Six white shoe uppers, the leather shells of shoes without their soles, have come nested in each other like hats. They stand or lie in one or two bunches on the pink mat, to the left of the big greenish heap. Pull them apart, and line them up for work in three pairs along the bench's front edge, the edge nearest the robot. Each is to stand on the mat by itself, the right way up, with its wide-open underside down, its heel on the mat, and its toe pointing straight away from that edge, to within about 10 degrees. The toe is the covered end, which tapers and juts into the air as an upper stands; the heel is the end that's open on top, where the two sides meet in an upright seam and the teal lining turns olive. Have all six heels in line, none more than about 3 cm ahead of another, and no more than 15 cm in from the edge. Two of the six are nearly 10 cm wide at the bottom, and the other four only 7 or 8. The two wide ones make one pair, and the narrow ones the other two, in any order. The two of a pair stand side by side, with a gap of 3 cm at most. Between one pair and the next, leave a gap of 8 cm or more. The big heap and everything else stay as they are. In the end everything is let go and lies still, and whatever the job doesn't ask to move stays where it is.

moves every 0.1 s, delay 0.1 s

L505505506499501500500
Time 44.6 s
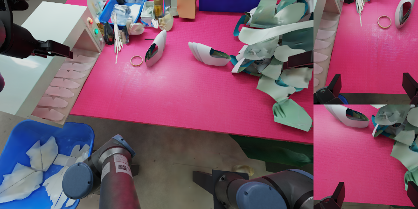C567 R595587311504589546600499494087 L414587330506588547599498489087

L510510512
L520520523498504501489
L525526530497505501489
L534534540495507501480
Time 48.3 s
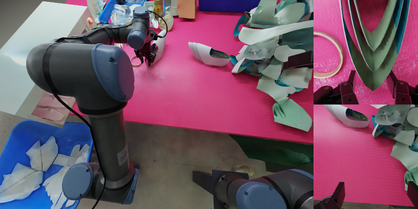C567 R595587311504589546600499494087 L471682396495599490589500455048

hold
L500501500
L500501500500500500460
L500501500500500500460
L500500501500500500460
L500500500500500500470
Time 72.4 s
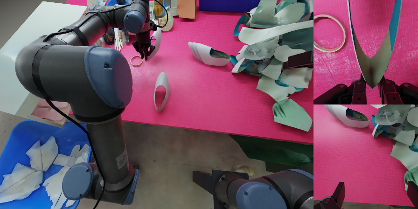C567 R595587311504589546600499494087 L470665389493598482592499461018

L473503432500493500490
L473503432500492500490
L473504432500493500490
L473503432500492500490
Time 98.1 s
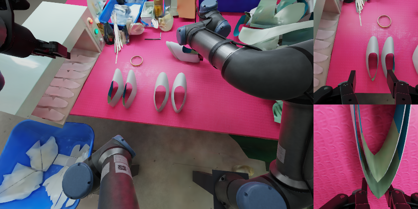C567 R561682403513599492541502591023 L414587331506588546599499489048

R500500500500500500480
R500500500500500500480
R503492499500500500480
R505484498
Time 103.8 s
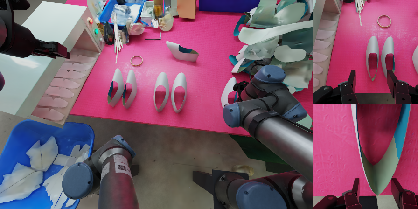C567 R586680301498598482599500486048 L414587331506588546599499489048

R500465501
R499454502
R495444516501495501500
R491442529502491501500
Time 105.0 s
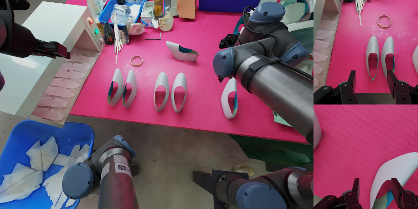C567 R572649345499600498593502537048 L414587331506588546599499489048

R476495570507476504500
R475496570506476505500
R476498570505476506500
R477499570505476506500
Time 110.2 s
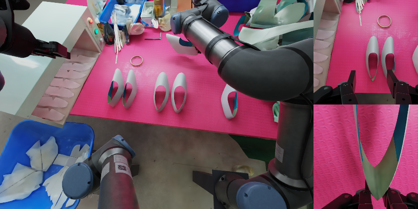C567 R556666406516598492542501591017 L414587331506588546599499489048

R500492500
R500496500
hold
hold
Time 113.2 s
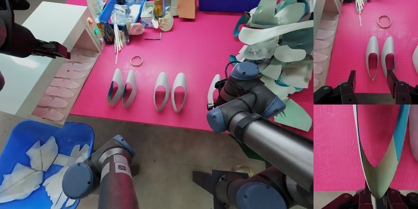C567 R565679303498598482599500486017 L414587331506588546599499489048

R500509499
R500504499
R500501500500500500531
R500501499500500500531
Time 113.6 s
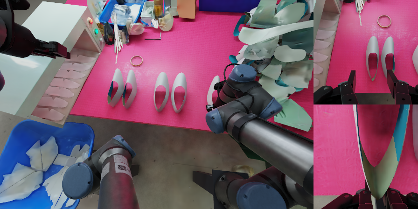C567 R565681303498598481599500486017 L414587331506588546599499489048

R500501499500500500531
R500501499500500500520
R500500500500500500507
hold
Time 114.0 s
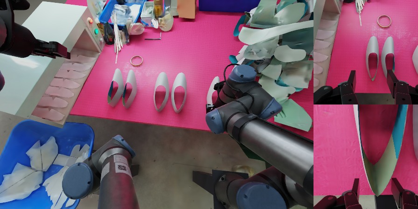C567 R565681303498598482599500486048 L414587331506588546599499489048

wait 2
R500491500
R500481500
R500461501
R500449501
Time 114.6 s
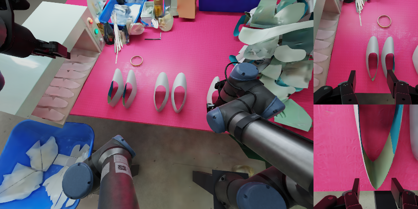C567 R565677302498598481599500486048 L414587331506588546599499489048

R505434503503500500500
R509428503505500500500
R519424506512499499510
R524425507517498498510
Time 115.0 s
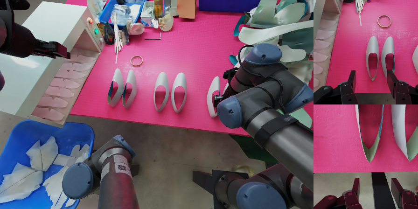C567 R567654303498599485599500486048 L414587331506588546599499489048

R530427508520498497517
R531427508520498497508
R532428508519498498515
R531429508520498498507
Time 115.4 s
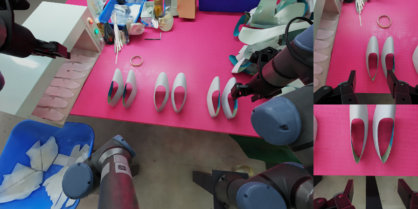C567 R578627306501600509599500489065 L414587331506588546599499489048

R531429508519498498515
R531428508520498497508
R529435507517498498513
R525444506516498498505
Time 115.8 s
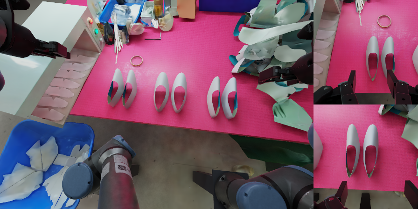C567 R589601309503594533600500492081 L414587331506588546599499489048

R517462504510499499507
R511472503508499499500
R505488502503500499500
R503494501
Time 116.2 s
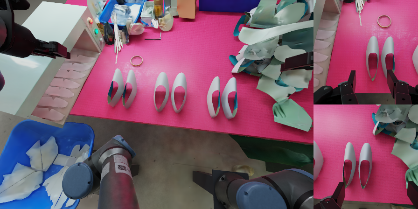C567 R595588310504589545600499493087 L414587331506588546599499489048

hold
hold
hold
hold
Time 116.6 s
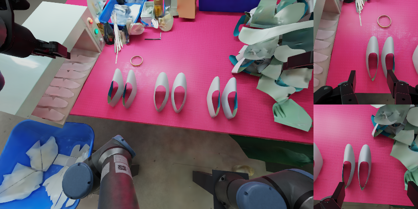C567 R595587310504589545600499493087 L414587331506588546599499489048

hold
hold
hold
hold
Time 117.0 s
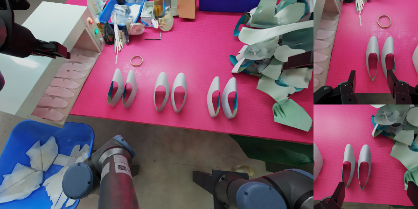C567 R595587310504589545600499493087 L414587331506588546599499489048

hold
hold
hold
hold
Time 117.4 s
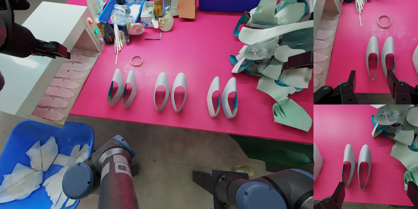C567 R595587310504589545600499493087 L414587331506588546599499489048

hold
hold
hold
hold
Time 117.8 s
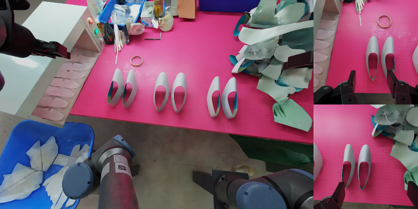C567 R595587310504589545600499493087 L414587331506588546599499489048

done
